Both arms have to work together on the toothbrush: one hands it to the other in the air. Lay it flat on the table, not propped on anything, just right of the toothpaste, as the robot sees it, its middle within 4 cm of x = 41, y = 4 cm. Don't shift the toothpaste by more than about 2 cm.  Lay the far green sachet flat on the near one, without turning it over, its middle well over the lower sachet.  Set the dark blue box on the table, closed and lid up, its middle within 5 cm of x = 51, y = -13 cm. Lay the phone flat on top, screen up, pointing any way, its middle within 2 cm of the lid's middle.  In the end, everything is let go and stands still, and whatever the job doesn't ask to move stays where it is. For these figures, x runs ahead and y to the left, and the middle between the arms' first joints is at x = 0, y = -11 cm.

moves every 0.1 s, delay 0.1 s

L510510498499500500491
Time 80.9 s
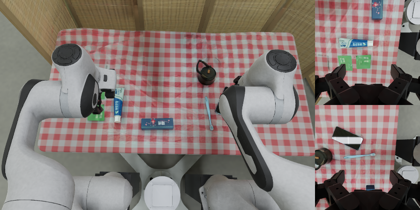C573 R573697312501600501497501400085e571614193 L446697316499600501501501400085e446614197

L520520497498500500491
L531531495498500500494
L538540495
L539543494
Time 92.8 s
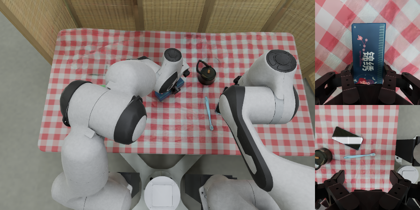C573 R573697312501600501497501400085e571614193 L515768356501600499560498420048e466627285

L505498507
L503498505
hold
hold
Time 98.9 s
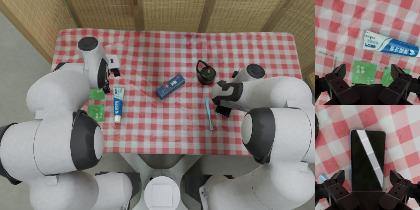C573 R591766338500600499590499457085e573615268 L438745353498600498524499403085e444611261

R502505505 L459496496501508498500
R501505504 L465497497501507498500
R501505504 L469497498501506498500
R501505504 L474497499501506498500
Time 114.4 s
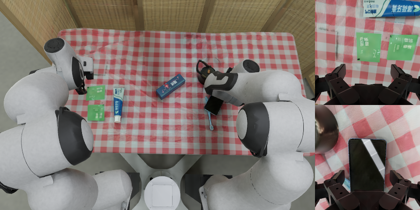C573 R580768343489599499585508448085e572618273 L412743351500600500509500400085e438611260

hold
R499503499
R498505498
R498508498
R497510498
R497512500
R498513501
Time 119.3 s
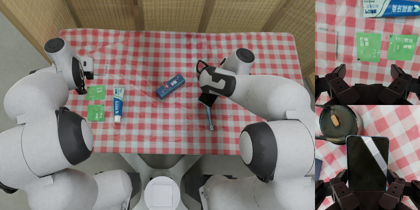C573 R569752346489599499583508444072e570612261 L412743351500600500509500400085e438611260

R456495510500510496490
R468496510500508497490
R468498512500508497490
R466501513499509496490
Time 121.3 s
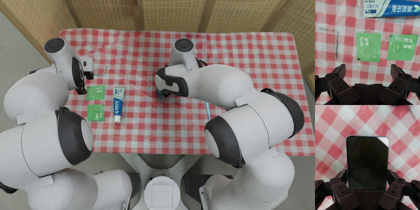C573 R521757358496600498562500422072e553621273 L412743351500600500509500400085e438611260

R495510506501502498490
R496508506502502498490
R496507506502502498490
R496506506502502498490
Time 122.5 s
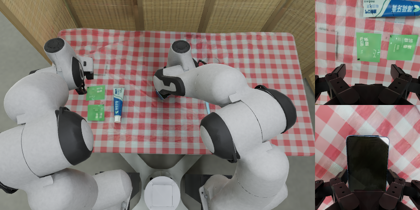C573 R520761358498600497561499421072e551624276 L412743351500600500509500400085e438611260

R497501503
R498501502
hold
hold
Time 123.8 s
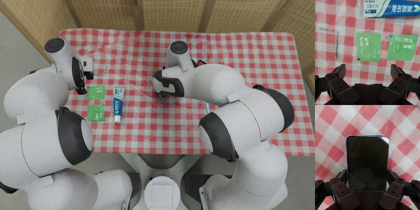C573 R519762360498600499560500420072e551624277 L412743351500600500509500400085e438611260

hold
R500501499 L500512500
R500502499 L500525500
R500502499500500500514 L500539499
R500502499500500500513 L501549498
R500502499500500500513 L501546498
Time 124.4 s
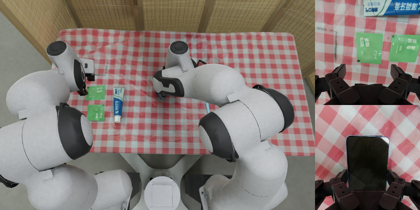C573 R519762360499600499560500420072e551624277 L412747352500600501509501400085e437612263

R501493499500499500507 L501547499
R502486499 L500546500
R502484498 L500536500
R509477494499494500460 L500533501
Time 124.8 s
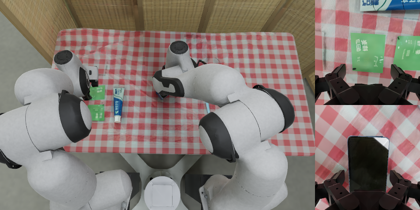C573 R519761360498600500560501420085e551624276 L413763351500600500509500400085e434617273

R516473489499490500460 L499530502
R528474482498484499460 L499523504
R537477476498480499465 L499517505
R544481470498476499474 L498510506
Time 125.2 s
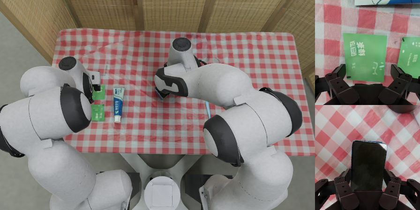C573 R522755361499600501568502426057e553621273 L413772350500600500509500400085e433621279

R546484467498474500484 L498504506
R546485465498473500493 L498501506
R544486465498473500500 L498499505
R542486466499473500500 L499499505
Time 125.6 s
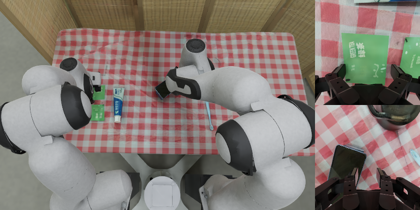C573 R536752356500600500583500445036e559616268 L413773350500600500509500400085e432623280

R541486466499472500500 L499500505
R540486467500472501500 L499500504
R540486467500472501500 L499501502
R538487469501474501500
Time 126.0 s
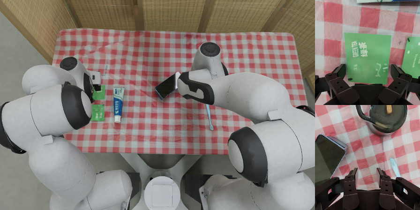C573 R548749349501600499595499469036e564613261 L413773351500600500509501400085e432623281

R534488472501477501500
R529490475501480501500
R520492481501486501500
R516494483501488500500
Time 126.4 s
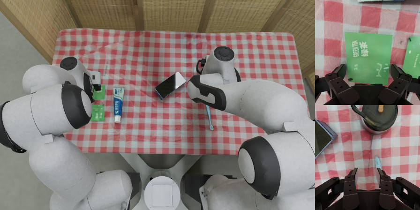C573 R558746344500600499599500490036e568610255 L412774351500600500509500400085e432623281

R514495485501489500500
R513496485501490500500
R513496486501491501500
R513496487501492501500
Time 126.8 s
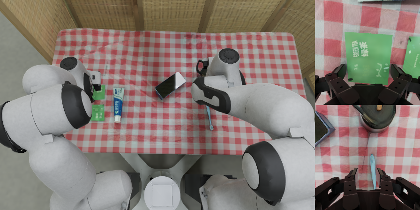C573 R561745341501600499600499499036e569609252 L412774351500600500509500400085e432623281

R512496487500493501500
R512496488500493501500
R510496488500493501500
R508497489500495501500
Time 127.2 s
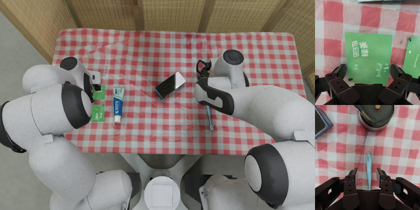C573 R564745340500600500600500505036e570608250 L412774351500600500509500400085e432623281

R505497489500497501500
R503498490
R502498490
R502498491
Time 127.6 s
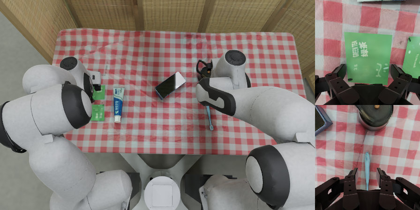C573 R565744340500600500600500508036e570608249 L412774351500600500509500400085e432623281

R502498491
R502498492
R501498494
R500499497
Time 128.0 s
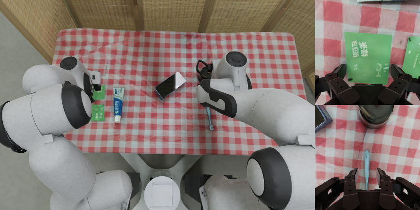C573 R566744338500600500600500509036e571608248 L412774351500600500509500400085e432623281

hold
hold
R499501502
R499501502
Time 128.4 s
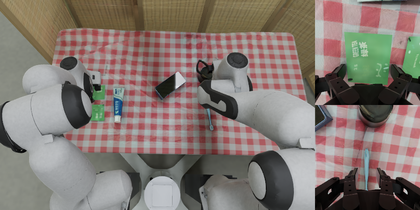C573 R566743337500600500600500509036e571607246 L412774351500600500509500400085e432623281

R499501502
R499501502
R499501502
R499501502
R499501502
R499501502
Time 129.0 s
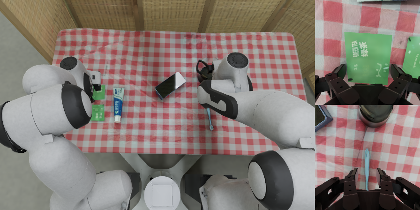C573 R566744337500600500600500509036e571607247 L412774351500600500509500400085e432623281

R499501502
R499501502
R499501502
R499501502
R499501502
R499501502
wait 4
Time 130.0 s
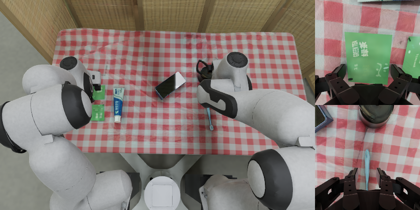C573 R566744338500600500600500509036e571608247 L412773351500600500509500400085e432623281

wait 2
L501502500499501500500
L501504501
L500504501
L500504502
L500504502
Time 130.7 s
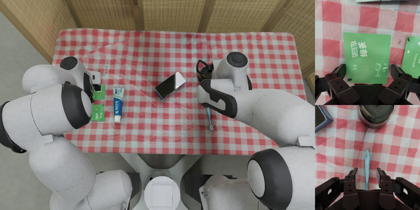C573 R566744338500600500600500509036e571608247 L413774351500600499509499400085e432623281

L500504502
L500504502
L500503502
L500503502
L500503502
L500503503
L500502503
L499502502
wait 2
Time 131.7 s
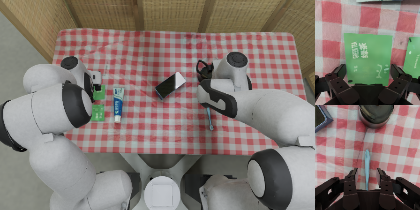C573 R566744338500600500600500509036e571608247 L413774351500600499508499400085e432624282

hold
L499500500500500500493
L499500500500500500493
hold
L500502497
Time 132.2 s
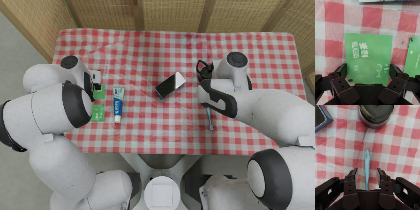C573 R566744338500600500600500509036e571608247 L413774352499600499508499400078e432624282

L500502497
L500502497
L500502497
L500502497
L500502497
L500502497
L500502497500500500460
L500502497500500500460
L500502497500500500460
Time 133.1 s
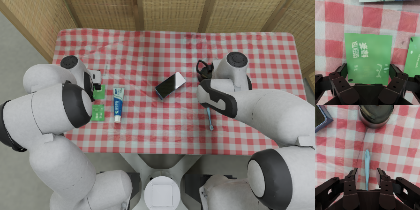C573 R566744338500600500600500509036e571608247 L413774352499600499508499400077e432624282

L500503497500500500460
L500503496500500500460
L500503496
L500503496
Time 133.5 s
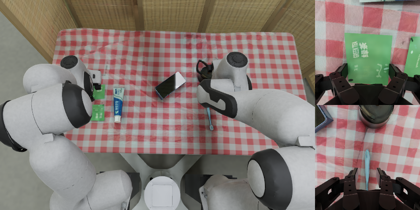C573 R566744338500600500600500509036e571608247 L413774352499600500508500400075e432623281

L500503496
L500503496
L500503496
L500503496
L500503496
L500503496
L500503496
L500503496
L500503496
L500503496
L500494495
L501485493
L502476482
L503467470
L505465459
L507465451
L508469451
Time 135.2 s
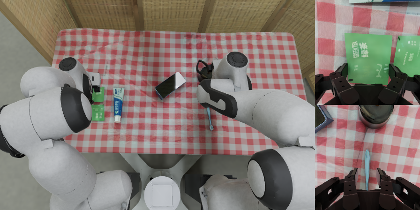C573 R566744338500600500600500509036e571608247 L413771346500600498509498400075e433620277

L508477450
L507483455
L505487461504501500490
L503489473504501500490
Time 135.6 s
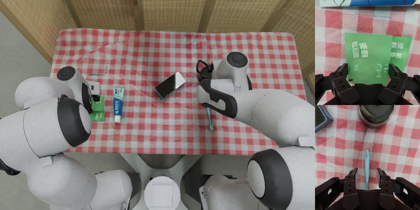C573 R566744338500600500600500509036e571608247 L414768334500600496509496401075e435615269

L502492480504501500490
L502495486505501501490
L502497488505501501490
L501497490505501501490
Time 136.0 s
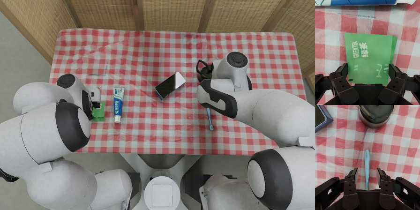C573 R566744338500600500600500509036e571608247 L415769326500600495509495401075e435614266

L500498494504501501490
L499498498504501501490
L498500500504501501490
L498500502504501501490
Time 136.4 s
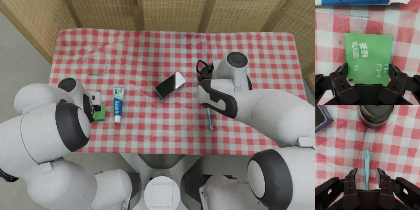C573 R566744338500600500600500509036e571608247 L416770323500600496509496401075e435614266

L498501502504501500490
L498501502504501500490
L498500503504501500490
L499499503504501500490
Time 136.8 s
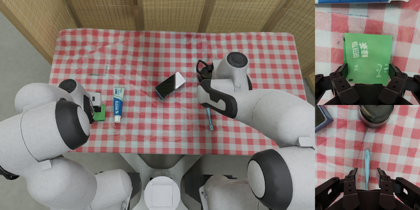C573 R566744338500600500600500509036e571608247 L416771323500600496509496400075e435614267

L500498504504501500490
L500497504504501500490
L500496504504500500490
L500496504503500500490
L500496504503500500490
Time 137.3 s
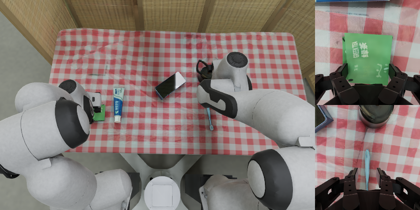C573 R566744338500600500600500509036e571608247 L415772322500600496508496400075e434615268

L501497503503500500490
L501497502
L501497500
L501498499
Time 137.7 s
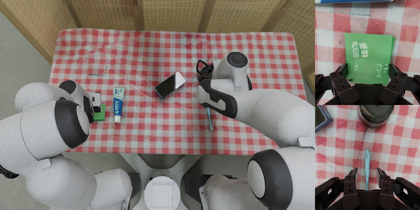C573 R566744338500600500600500509036e571608247 L415772324500600499509499400075e434615268

L500497499
L500497500
L500497500
L500497500
L500498500
hold
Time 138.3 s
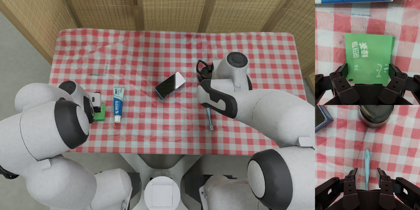C573 R566744338500600500600500509036e571608247 L415772324500600499509499400075e434614268

hold
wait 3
R501513500 L500501499
R501525500 L500503499
R501540500 L500503499499500500514
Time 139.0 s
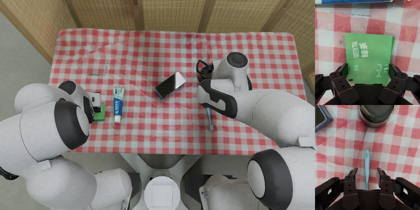C573 R566744337500600499600501509036e571608248 L415771323500600500509500400075e434614267

R501551503 L500503500500500500510
R501544505 L500502500500500500510
R501542506 L502493501
R500538508 L503483501
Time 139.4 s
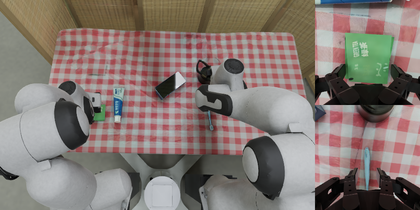C573 R566754335500600498600500507036e570610255 L415771323500600499509499400085e435614267

R499531509502498500500 L513471501
R499525509502497500500 L522462500
R499518509502497500500 L523466499
R499512510502497500500 L531467499
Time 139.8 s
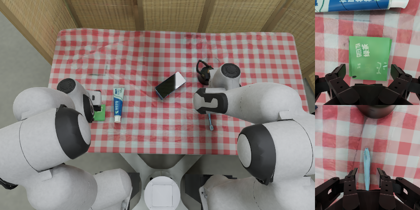C573 R566761335500600498600500507036e569612261 L417767324500600500508500400085e436612263

R500509510502498500500 L537470498
R500507510502498500500 L541472498
R500507510502498500500 L544471499
R500507510502498500500 L545471499
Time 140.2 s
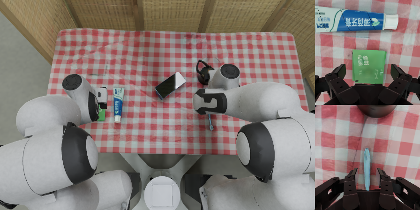C573 R566762335500600498600500507036e568613262 L427757324500600500507500400085e442608251

R500507509 L545470499
R500506507 L533478499
R500504504 L533478498
R499502502 L535477498
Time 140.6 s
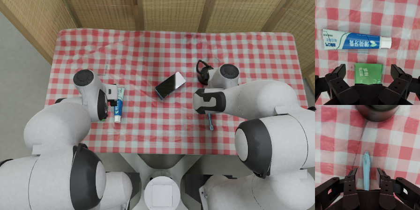C573 R566764337501600500600499509036e568614264 L438750325500600500506500400085e447606242

L540475499
R499498500 L532480499
R500498499 L534478500
R501498499 L535476501
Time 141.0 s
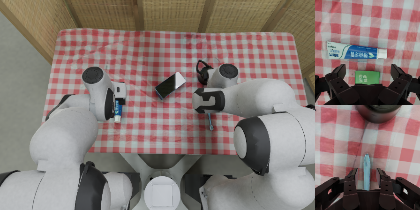C573 R566764338500600500600500509036e568614265 L448744325500600500506500400085e450606236

R501498498 L538475501
R500498498 L533478502
R500498498 L530479503
R499498498 L526482503
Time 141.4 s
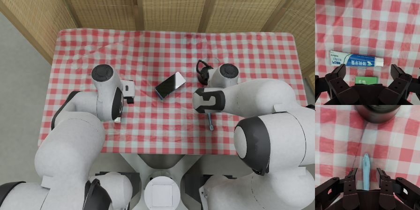C573 R566764338500600500600500509036e568614265 L457738324500600500506500400085e452606230

R500498498 L524484504
R500498498 L522485504
R500498498 L520487504
R500498498 L518489503
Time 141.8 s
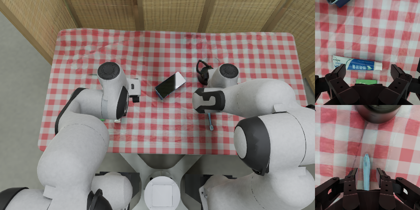C573 R566764338500600500600500509036e568614265 L462735324500600501507501400085e452606227

R500498498 L516490503
R500499498 L515491503
R500499497 L515491503
R500500497 L515490503
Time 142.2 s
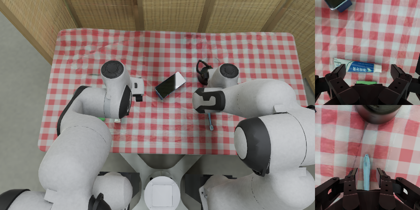C573 R566764338500600500600500509036e568614265 L465733324500600501507501400085e453606225

L513492502
L510493502
L508495502
L507496502
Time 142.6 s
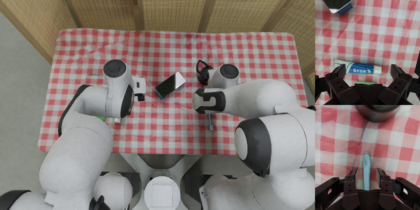C573 R566764337500600500600500509036e568614265 L467732324500600501507501400085e453606225

L507496502
L507496502
L506496502
L504498502
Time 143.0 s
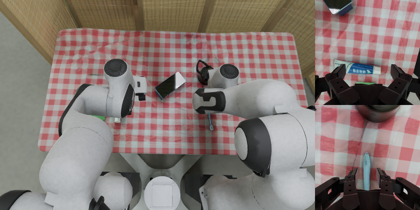C573 R566764337500600500600500509036e568614265 L468731324500600500508500400085e453606225

L501499502
hold
L498502501
L498502501
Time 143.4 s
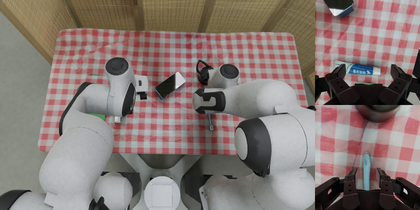C573 R566764337500600500600500509036e568614265 L469730325500600500509500400085e453606225

L499502500
L500502500
hold
hold
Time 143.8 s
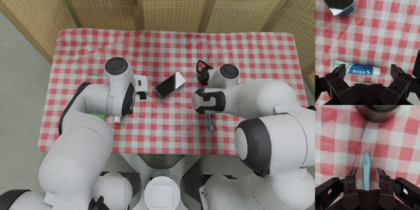C573 R566764337500600500600500509036e568614265 L469730325500600500509500400085e452606225

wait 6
R500506501
R500510501
R500512501
R500515501
R500517502
